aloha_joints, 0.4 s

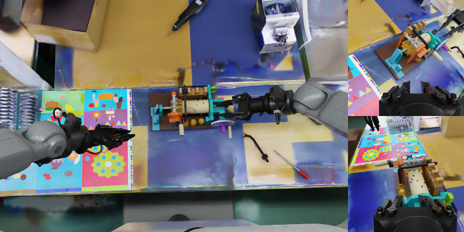R joints 19 30 -97 85 58 16 -38, 428 -144 122, 8 78 -62, 99 -13 -4, 35. L joints 127 27 -47 -114 -94 3 13, 343 160 172, 23 -66 -72, -63 -66 41, 25. Camera 136 23 1135, 26 -1 -96, -3 -100 0
[2.219, 0.468, -0.825, -1.984, -1.636, 0.057, 0.223, 0.28, 0.333, 0.528, -1.699, 1.488, 1.019, 0.280, -0.660, 0.39]

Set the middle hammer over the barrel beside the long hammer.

[2.252, 0.471, -0.863, -2.029, -1.781, 0.079, 0.163, 0.28, 0.405, 0.433, -1.716, 1.515, 1.005, 0.183, -0.684, 0.40]
